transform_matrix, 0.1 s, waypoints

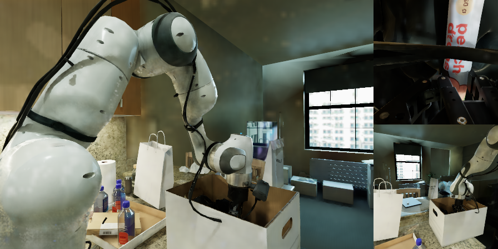R 558 -84 125, 0 7 -100, -99 -16 -1, 26. Camera -101 -350 510, 81 59 0, 59 -81 -1
matrix: 0.158 -0.987 0.003 0.558 -0.985 -0.158 0.067 -0.084 -0.065 -0.014 -0.998 0.125; gripper: 0.026

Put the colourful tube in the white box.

matrix: 0.178 -0.984 0.026 0.560 -0.981 -0.175 0.085 -0.083 -0.079 -0.040 -0.996 0.122; gripper: 0.000
